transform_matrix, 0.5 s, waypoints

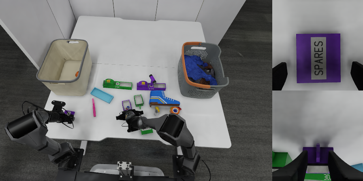R 285 18 30, 56 16 -81, -28 96 0, 30. L 230 408 28, 34 -5 -94, -12 -99 1, 90. Camera -98 -29 973, 51 1 -86, 5 -100 2
right matrix: -0.781 -0.282 0.557 0.285 -0.232 0.959 0.161 0.018 -0.580 -0.004 -0.815 0.030; gripper: 0.030
left matrix: 0.934 -0.123 0.336 0.230 -0.114 -0.992 -0.047 0.408 0.339 0.006 -0.941 0.028; gripper: 0.090

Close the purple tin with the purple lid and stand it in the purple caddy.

right matrix: -0.789 -0.279 0.547 0.287 -0.228 0.960 0.161 0.018 -0.571 0.002 -0.821 0.020
left matrix: 0.935 -0.125 0.333 0.229 -0.115 -0.992 -0.049 0.409 0.336 0.008 -0.942 0.016
